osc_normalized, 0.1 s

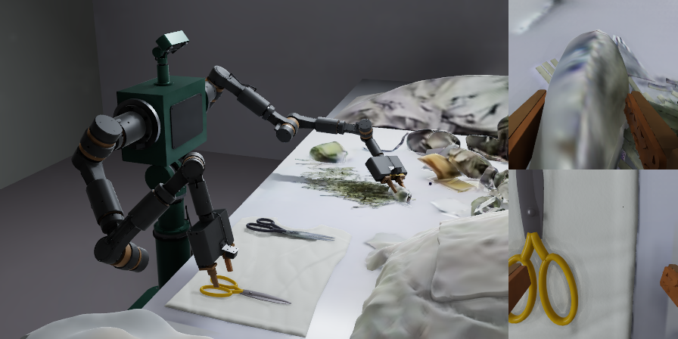R 458 -569 97, 26 -1 -97, -3 -100 0, 72. L 796 332 30, 58 -63 -51, -68 -72 11, 37. Camera 947 -1675 815, -32 88 -34, 94 34 0

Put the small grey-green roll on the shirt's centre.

[0.000, 0.000, 0.000, 0.000, 0.000, 0.000, -1.00, 0.003, -0.003, 0.002, 0.000, 0.000, 0.000, 1.00]
